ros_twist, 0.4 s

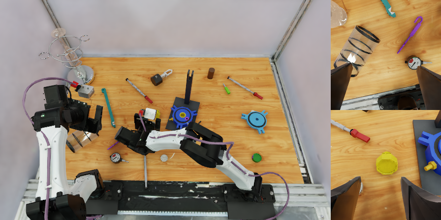R 312 99 53, 95 -22 -24, -23 -97 -4, 60. L 218 325 205, 55 -15 -82, -26 -97 1, 93. Camera -163 7 962, 50 3 -86, 2 -100 -2

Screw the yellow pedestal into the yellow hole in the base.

right_twist: {linear: {x: -0.001, y: 0.000, z: 0.001}, angular: {x: -0.01, y: 0.00, z: 0.00}}
right_gripper: {position: 0.060}
left_twist: {linear: {x: 0.000, y: 0.000, z: 0.000}, angular: {x: 0.00, y: 0.00, z: 0.00}}
left_gripper: {position: 0.093}
